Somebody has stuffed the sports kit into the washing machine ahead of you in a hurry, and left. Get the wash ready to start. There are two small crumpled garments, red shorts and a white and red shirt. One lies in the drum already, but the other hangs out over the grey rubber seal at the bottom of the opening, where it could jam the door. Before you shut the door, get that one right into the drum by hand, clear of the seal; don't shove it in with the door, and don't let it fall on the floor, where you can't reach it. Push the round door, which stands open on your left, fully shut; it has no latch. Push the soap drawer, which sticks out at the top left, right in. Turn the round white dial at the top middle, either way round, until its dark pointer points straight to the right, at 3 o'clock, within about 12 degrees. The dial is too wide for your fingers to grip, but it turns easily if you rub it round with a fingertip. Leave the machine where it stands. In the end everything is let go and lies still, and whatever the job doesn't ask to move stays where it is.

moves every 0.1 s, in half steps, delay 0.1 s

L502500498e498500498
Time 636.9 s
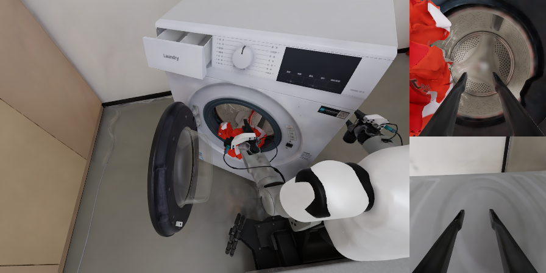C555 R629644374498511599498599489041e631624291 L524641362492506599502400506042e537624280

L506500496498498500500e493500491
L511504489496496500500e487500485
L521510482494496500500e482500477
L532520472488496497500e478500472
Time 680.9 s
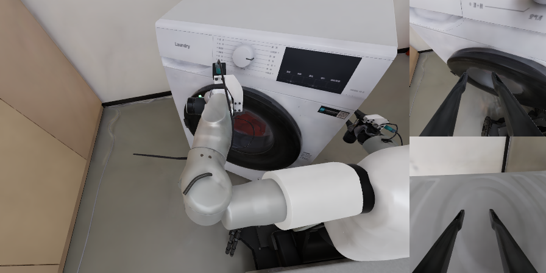C555 R629644374498511599498599489041e631624291 L502586346505548588600500494041e495566265

hold
hold
hold
hold
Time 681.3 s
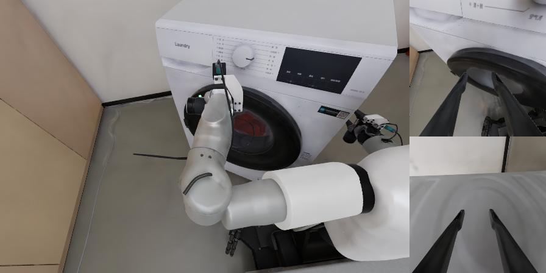C555 R629644374498511599498599489041e631624291 L502586346505548588600500494041e495566265

done
